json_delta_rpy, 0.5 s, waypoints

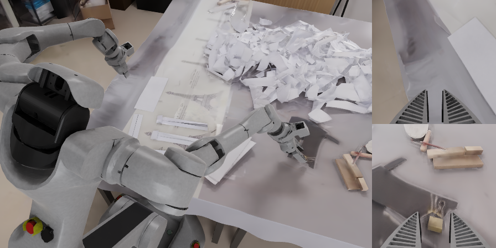R 627 -506 19, 29 -61 -74, -90 -44 1, 52. L 575 438 125, 39 25 -88, -18 -92 -34, 25. Camera -163 -361 985, 55 32 -77, 50 -87 0

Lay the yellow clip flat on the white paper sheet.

{"right": {"position": {"x": -0.3, "y": -1.7, "z": -15.5}, "rotation": {"roll": 0.3, "pitch": -0.3, "yaw": -0.2}, "grip": 0.43}, "left": {"position": {"x": 0.1, "y": 0.0, "z": 0.1}, "grip": 0.22}}
